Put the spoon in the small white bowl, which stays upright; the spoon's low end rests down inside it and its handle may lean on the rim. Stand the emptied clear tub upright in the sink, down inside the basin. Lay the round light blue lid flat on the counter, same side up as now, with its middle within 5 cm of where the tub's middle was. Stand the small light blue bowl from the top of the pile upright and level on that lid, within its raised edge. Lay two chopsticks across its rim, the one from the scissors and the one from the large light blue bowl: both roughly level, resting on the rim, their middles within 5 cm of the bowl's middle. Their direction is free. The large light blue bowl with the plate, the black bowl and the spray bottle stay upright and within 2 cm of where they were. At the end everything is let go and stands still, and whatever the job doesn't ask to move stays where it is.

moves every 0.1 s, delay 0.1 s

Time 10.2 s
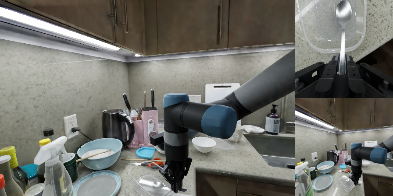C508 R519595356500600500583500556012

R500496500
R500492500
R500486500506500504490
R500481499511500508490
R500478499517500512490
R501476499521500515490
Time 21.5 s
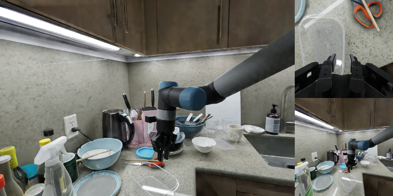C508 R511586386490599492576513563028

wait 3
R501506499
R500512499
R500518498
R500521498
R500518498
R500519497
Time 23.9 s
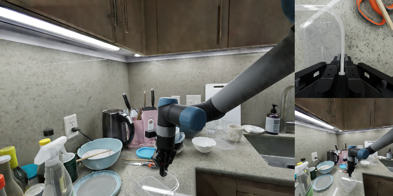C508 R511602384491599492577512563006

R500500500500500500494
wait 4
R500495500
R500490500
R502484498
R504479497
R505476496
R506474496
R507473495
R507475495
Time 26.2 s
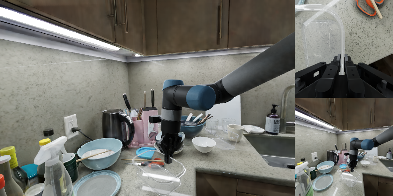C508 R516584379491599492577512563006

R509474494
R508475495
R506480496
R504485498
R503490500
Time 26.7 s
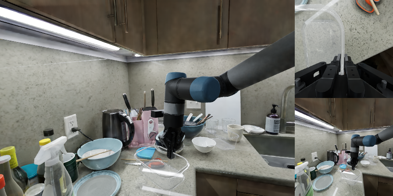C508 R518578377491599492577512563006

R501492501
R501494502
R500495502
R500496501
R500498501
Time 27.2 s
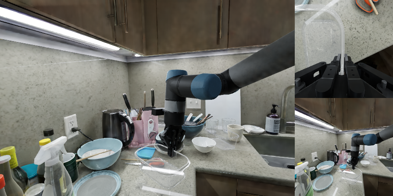C508 R519576377491599492577512563006

hold
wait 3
R503501504
R514499517500504500494
R532496536500508500494
R556492559500513500494
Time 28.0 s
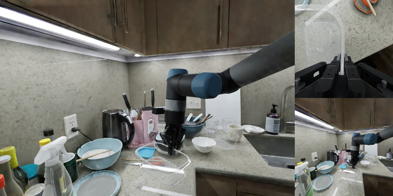C508 R519575378491599493577512563006

R583488579499518500494
R612484595499522500494
R595487576499518500494
R617485580499521500494
R589490556500516500494
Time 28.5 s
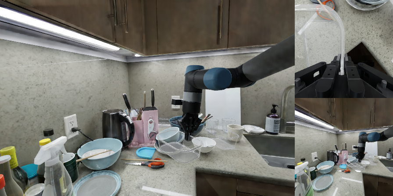C508 R541572399489599494586512549006

R617487562500520500494
R591490545500516500494
R625486550499521500494
R598490537499516500494
R633486538499521500494
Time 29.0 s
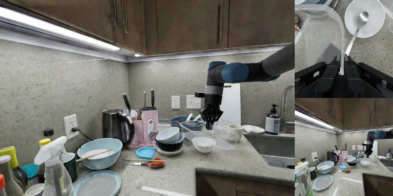C508 R571567416488599497594512532006

R604490527499516500494
R637486524499521500494
R607490516499516500494
R637486510499520500494
R606490505500516500494
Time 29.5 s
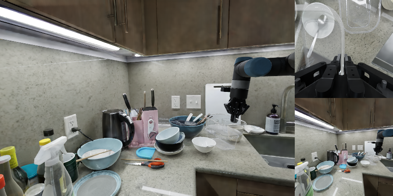C508 R610562426488599499599512512006

R633486496500520500494
R602490494500515500494
R624487484499518500494
R636486474499520500494
R611489476499517500494
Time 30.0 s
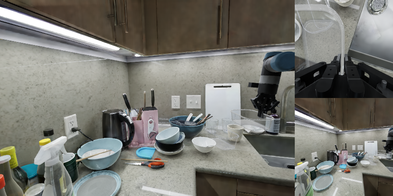C508 R646558425488599501599512494006

R615488468499518500494
R607489464500517500494
R597490463500515500494
R577492468500512501494
R552496477500508501494
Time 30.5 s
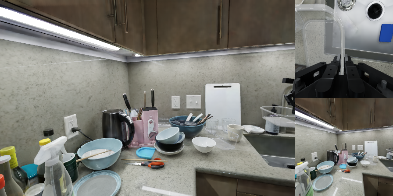C508 R680554416489599503596512476006

R531498486499505501494
R516500493
R508502497
R503502499
R501503499
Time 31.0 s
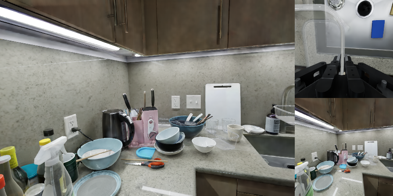C508 R690553411488599504595512470006

R500502500
hold
hold
hold
hold
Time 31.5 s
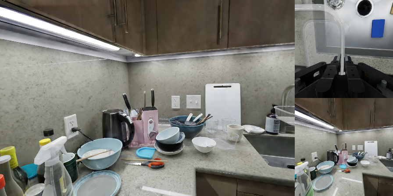C508 R690553411488599503595512470006

hold
R502508503
R507531511
R513565522
R518604531
R517638536
R513617528
R507633525
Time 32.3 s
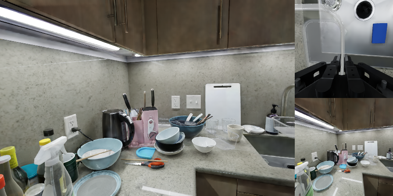C508 R694574418488599503595512470006

R500640518
R497612512
R492615507
R488605502
R488588500
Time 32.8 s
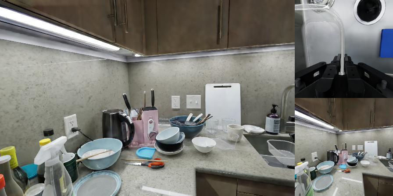C508 R696611424488599503595512470006

R490563499
R493539498
R495521499
R496511499
R497505499
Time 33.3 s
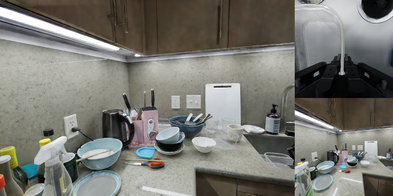C508 R693629424488599503595512470006

hold
R500498500
R500496500
R501496500
R501496500
R501496501
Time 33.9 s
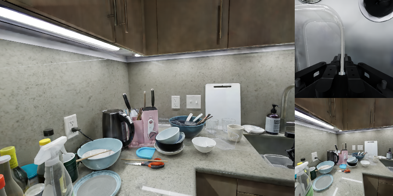C508 R693631423488599503595513470006

R502497501
R502497501
R502498501
R501499501
hold
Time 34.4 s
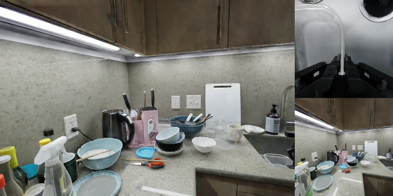C508 R693630424488599503595513470006

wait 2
R501506500
R501512500
R500518500
R500523499
R499522499
R499522499
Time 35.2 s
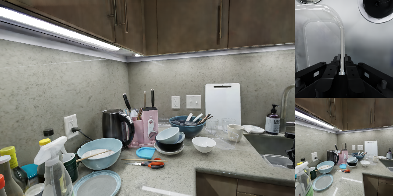C508 R693633424488599504595512470006

R499522498
R499519498
R499516498
R498512498500500500521
R498509498500500500521
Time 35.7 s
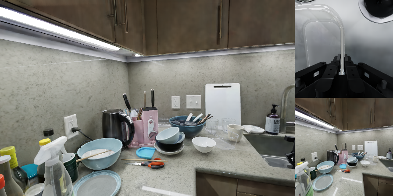C508 R693637424489599504595512470006

R498506498500500500521
R498506498499500500521
R498505497499500501517
R498505497
R498504498
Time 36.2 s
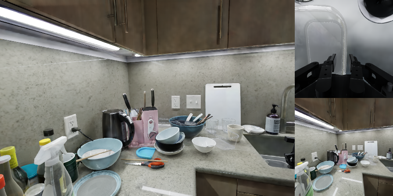C508 R693638424489599504595512470027

R498502499
R499501499
hold
hold
hold
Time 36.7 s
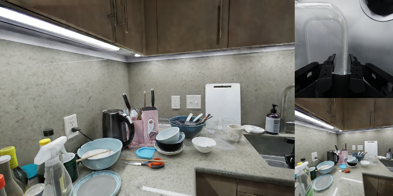C508 R693639424488599503595512470027

hold
R501493500
R502487500
R503481500
R504477500
R504474500
R504473501
R504474501
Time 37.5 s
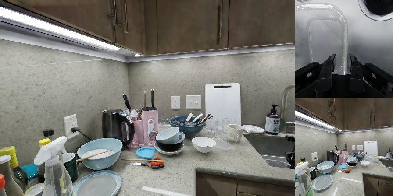C508 R693635423487599503595513470027

R504479502
R503484502
R503489502
R503492502
R503494502
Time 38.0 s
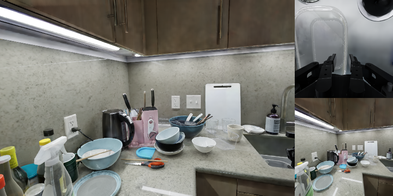C508 R693631423487599503595513470027

R503495502
R502496502
R502497502
R501498501
hold
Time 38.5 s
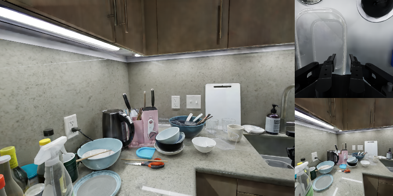C508 R694629423488599503595513470027

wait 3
R494494502
R476473507499498499500
R450443512499496498500
R417409513498493497500
R425420510498494497500
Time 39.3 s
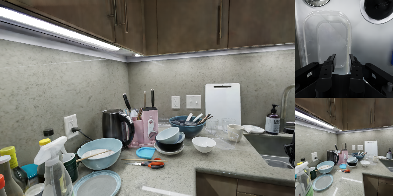C508 R690623425489599503595512471027

R401398503498492496500
R423424499499494497500
R399403489498492496500
R420426488499494497500
R397407474499492496500
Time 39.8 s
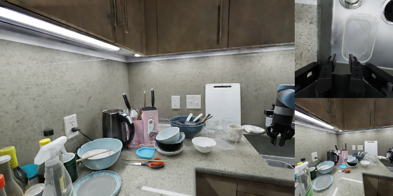C508 R664595427493600501597507478027

R419429477499494497500
R400414461499493497500
R424435466499494497500
R411425451499493497500
R408423440499492496500
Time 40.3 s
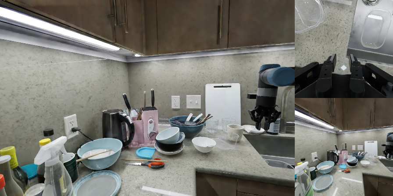C508 R638571420496600500599504485027

R426440449499494497500
R431445447500494497500
R448459456500496498500
R464473468500497499500
R477484478
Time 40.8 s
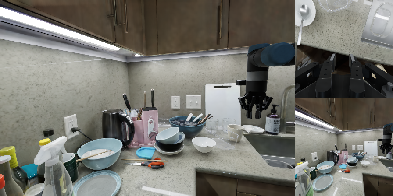C508 R616552406500600501600500491027

R488493487
R493498493
R497501496
R498502497
R498502498
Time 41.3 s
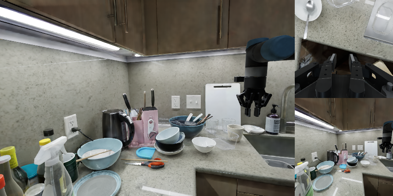C508 R612549402500600501600500493027

R499502499
hold
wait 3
R495501504
R479505513500499500500
R453510525501497501500
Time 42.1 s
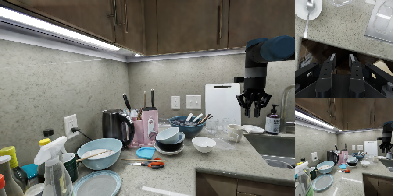C508 R611549402500600500600500493027

R420517537502495502500
R383526545503493504500
R398523537502494503500
R369531535502493504500
R400524524502495503500
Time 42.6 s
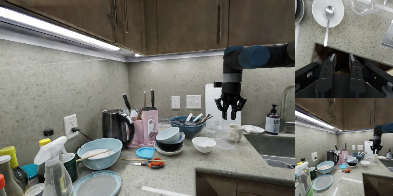C508 R588555411498600501600502498027

R367534518502494504500
R396526511501495504500
R359538502501494505500
R389530498501495504500
R355542484500493505500
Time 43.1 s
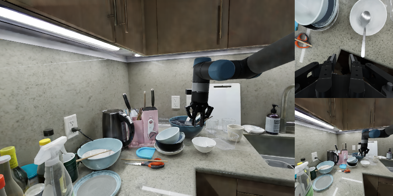C508 R553564417494600502600506503027

R387533484500495504500
R357545467499493505500
R389535471499495504500
R366546453499494504500
R398535461499495503500
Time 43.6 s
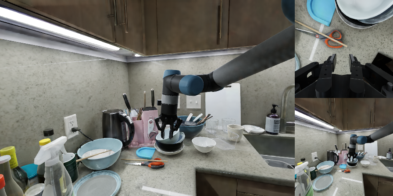C508 R515576411490599501599510509027

R382543445499495504500
R412533456499496503500
R404538445499495503500
R409537441498495503500
R422532447498496503500
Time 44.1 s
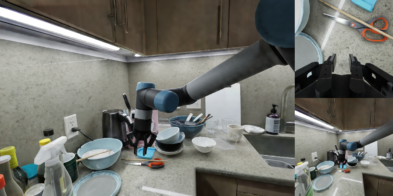C508 R484587396487599499598513514027

R443523460499497502500
R464514475
R480508487
R490503495
R494501499
